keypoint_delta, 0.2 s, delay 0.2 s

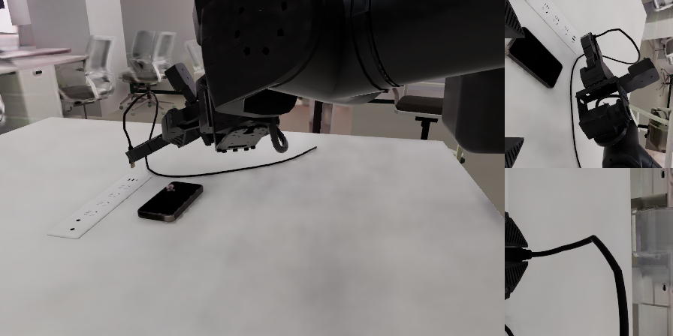R -265 293 833, -86 47 19, 21 0 98, 15. L -56 173 569, -23 53 82, 96 1 27, 99. Camera 362, 0 37 93, 100 0 0

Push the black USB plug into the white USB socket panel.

R499511500504500514497500484 L500500500504500501496500499
